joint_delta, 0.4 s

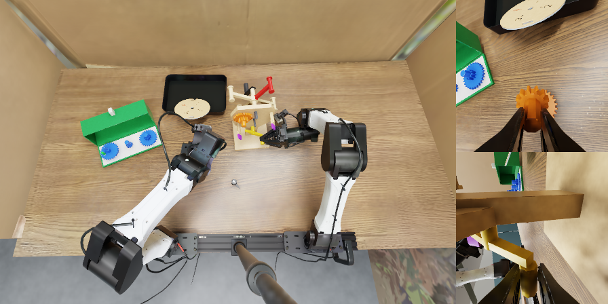R joints -1 134 84 -64 -76 -24, 367 -94 64, -7 97 -23, 1 -23 -97, 15. L joints -32 80 52 -36 -32 -15, 314 155 138, 61 24 -76, -6 -94 -34, 16. Camera 33 34 893, 33 1 -94, -1 -100 -1

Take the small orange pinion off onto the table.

R500500500500500500485 L666587613371673572485
